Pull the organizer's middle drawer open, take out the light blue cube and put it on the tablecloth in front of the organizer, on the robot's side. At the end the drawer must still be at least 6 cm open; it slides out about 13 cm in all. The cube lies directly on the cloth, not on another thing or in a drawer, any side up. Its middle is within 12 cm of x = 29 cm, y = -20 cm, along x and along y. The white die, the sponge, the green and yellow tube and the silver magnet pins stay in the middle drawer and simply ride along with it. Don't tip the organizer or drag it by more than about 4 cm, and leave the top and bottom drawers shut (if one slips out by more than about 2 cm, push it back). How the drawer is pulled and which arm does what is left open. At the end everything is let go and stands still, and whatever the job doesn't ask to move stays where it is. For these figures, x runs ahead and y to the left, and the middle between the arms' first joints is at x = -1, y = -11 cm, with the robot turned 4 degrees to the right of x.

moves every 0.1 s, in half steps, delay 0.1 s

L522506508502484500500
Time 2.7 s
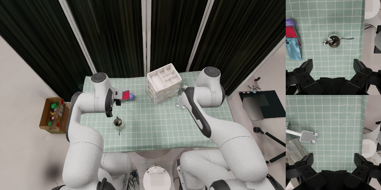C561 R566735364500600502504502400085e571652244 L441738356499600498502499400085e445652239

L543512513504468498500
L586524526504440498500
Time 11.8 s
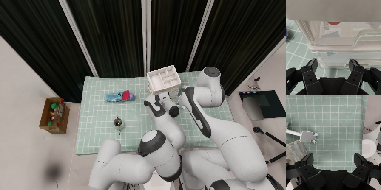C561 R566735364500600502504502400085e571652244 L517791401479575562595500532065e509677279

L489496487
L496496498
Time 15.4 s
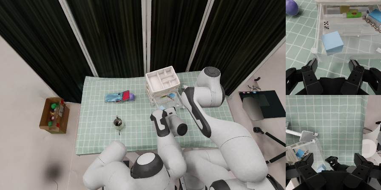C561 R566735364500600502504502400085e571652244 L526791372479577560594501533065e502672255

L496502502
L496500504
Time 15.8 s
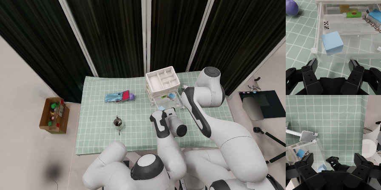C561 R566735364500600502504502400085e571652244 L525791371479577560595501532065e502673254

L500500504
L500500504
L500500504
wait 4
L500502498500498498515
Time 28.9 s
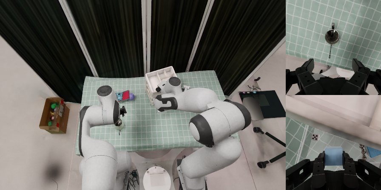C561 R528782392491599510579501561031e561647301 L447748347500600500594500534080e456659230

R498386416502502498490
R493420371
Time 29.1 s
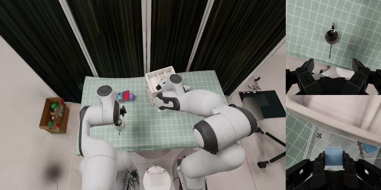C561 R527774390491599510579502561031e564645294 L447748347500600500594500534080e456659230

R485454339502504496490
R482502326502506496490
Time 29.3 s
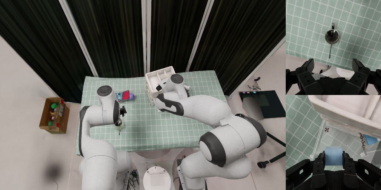C561 R526768382490599509579502561031e567644283 L447748347500600500594500534080e456659230

R482536328502506496490
R491588379502506496490
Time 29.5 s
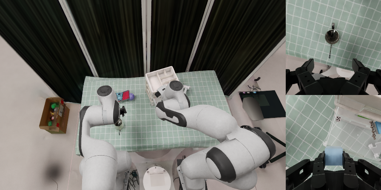C561 R525767372491599509579502561031e569644274 L447748347500600500594500534080e456659230

R495626431504506498490
R498646476504506500490
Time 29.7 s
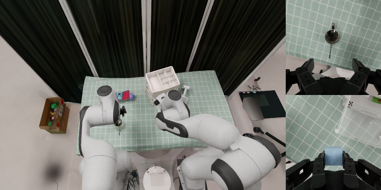C561 R524773358492599508579501561031e572644268 L447748347500600500594500534080e456659230

R496656498
R489644509
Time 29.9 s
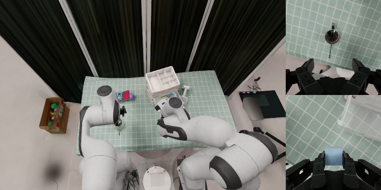C561 R525781356492599511580500561031e569644273 L447748347500600500594500534080e456659230

R483630513
R481600513
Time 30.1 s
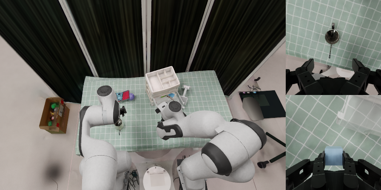C561 R526791355492599511580500560031e565644283 L447748347500600500594500534080e456659230

R479574517
R477550518
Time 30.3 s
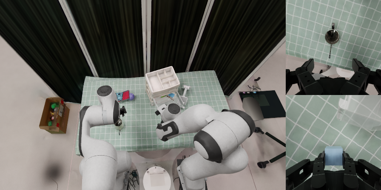C561 R527798354493599509581500559031e560645292 L447748347500600500594500534080e456659230

R477534518
R479522517
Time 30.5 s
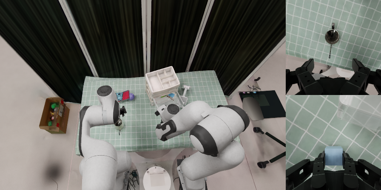C561 R526801355493599509581500559031e558646297 L447748347500600500594500534080e456659230

R479518515
R479514515
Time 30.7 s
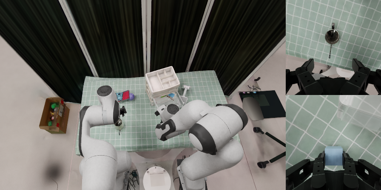C561 R526801355493599509581500559031e558646298 L447748347500600500594500534080e456659230

R479514515
R479516513
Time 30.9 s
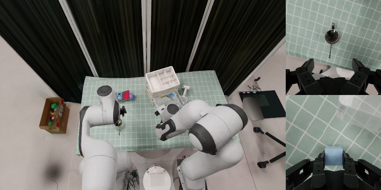C561 R526801355493599509581500559031e558646298 L447748347500600500594500534080e456659230

R483516511
R488516505
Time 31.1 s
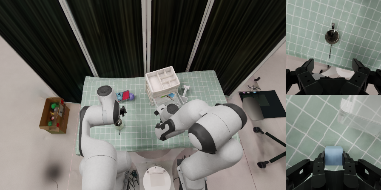C561 R525801356493599510581500559031e557646298 L447748347500600500594500534080e456659230

R494512502
R498506500
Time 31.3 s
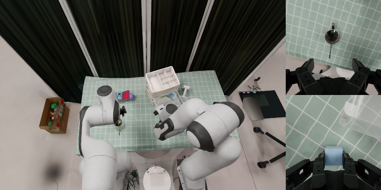C561 R524802357492599510580500559031e556647301 L447748347500600500594500534080e456659230

hold
R502494500
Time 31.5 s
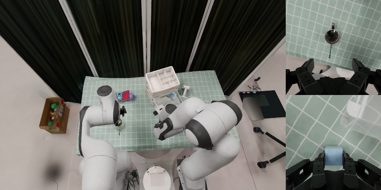C561 R523804357493599509580501559031e555648303 L447748347500600500594500534080e456659230

R502494498
R502494498
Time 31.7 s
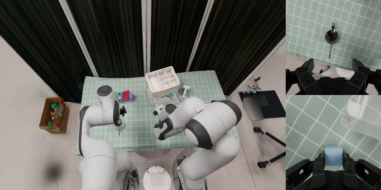C561 R523804357493599509580501559031e555648303 L447748347500600500594500534080e456659230

R502494498
R502494498
R502494498
R502494498
R502494498
R502494498
R502494498
R502494498
R504494498
R504496498
R504498496
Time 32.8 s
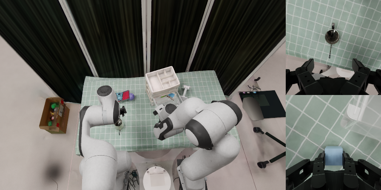C561 R523803357492599510580500559031e555648302 L447748347500600500594500534080e456659230

R504498494
R504500494500500498522
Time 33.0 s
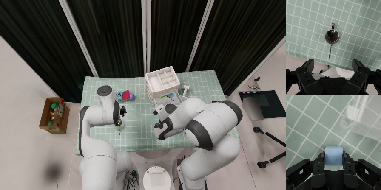C561 R523803357492599510580500559031e555648302 L447748347500600500594500534080e456659230

R504502496500500498522
R502488498500500498522
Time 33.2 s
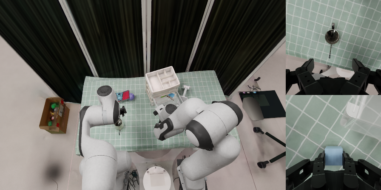C561 R523803357492599510581500559031e555648302 L447748347500600500594500534080e456659230

R500476498500498500513
R500438496
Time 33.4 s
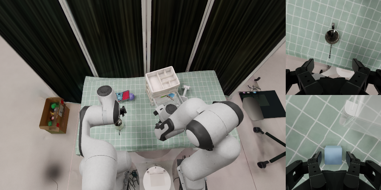C561 R524803357493599510581500559052e556647301 L447748347500600500594500534080e456659230

R501406492
R503380490
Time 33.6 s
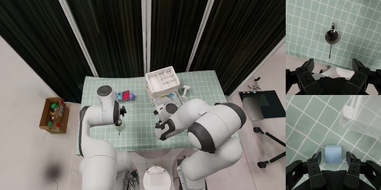C561 R524800357493599509581500559053e558646297 L447748347500600500594500534080e456659230

R505368488
R507386486
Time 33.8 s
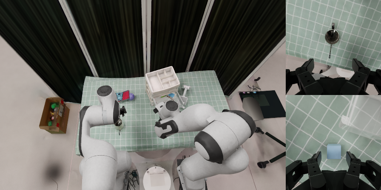C561 R523792357493599508581501559053e563644287 L447748347500600500594500534080e456659230

R509410487
R509450491
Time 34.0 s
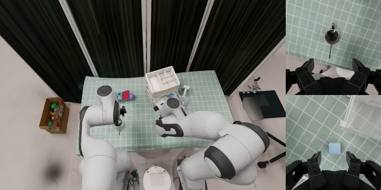C561 R523782356492599509581501559053e568644276 L447748347500600500594500534080e456659230

R506480494
R504498498
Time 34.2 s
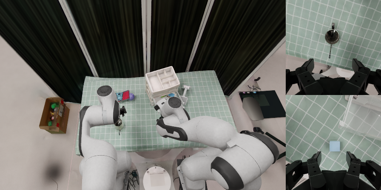C561 R524778355491599510581501559053e572644269 L447748347500600500594500534080e456659230

R502506500
R502506502
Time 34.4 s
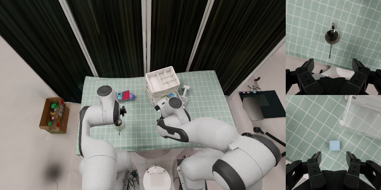C561 R524777355492599511581501559053e573644268 L447748347500600500594500534080e456659230

R500506502
R498504502
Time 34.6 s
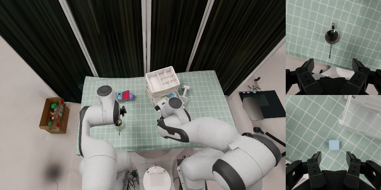C561 R525777355492599511581500559053e573644268 L447748347500600500594500534080e456659230

R496504502
R494504502
